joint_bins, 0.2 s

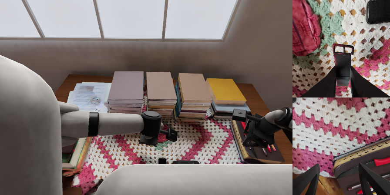R joints -61 82 -90 -108 30 27 -30, 342 -338 151, 9 15 -98, 87 -50 0, 57. L joints -40 31 -83 -110 -24 65 -56, 369 47 69, 1 4 -100, -99 17 -1, 19. Torso joints 720. Base. Camera 61 61 672, 69 0 -72, 0 -100 0

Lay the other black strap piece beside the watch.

128 128 128 128 128 128 128 166 136 138 122 111 129 149 139 0 128 128 128 128
